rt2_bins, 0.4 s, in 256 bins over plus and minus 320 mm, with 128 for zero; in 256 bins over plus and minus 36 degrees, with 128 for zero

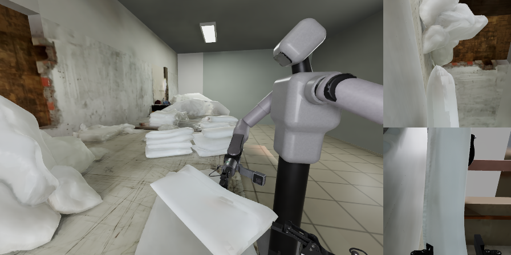R 337 306 112, 23 97 0, 0 0 100, 46. L 219 482 110, 91 -42 0, 0 0 100, 70. Camera 350 794 426, 18 -96 -20, -98 -18 0

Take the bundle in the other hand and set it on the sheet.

0 128 128 128 128 128 128 138 129 127 128 128 128 128 0
